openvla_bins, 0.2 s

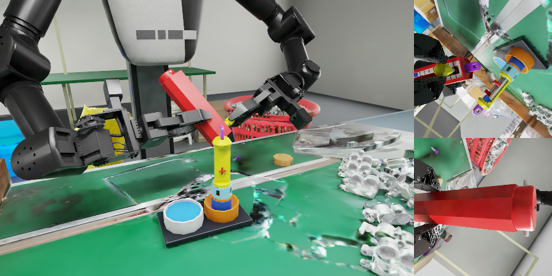R -6 -43 623, 84 -21 49, 42 -31 -85, 47. L 62 -46 658, -75 46 -49, 24 -49 -84, 20. Camera 366, -2 -94 -34

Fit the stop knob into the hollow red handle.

128 128 128 128 128 128 86 127 129 127 128 128 128 12
